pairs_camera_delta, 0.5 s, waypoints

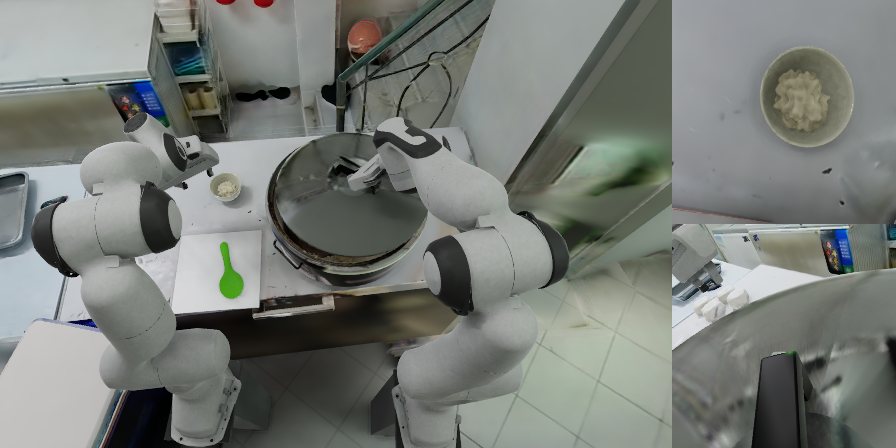R 53 -141 1150, -78 15 61, 48 -48 73, 21. L -430 -138 1236, 23 40 89, 90 -44 -4, 76. Camera 1478, 2 -50 -86

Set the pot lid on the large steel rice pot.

R: position x=-9 y=+10 z=+8 rotation rx=+0.5 ry=-0.2 rz=+0.1 grip=-21 | L: position x=+0 y=+0 z=+0 rotation rx=-0.1 ry=+0.0 rz=+0.0 grip=+2
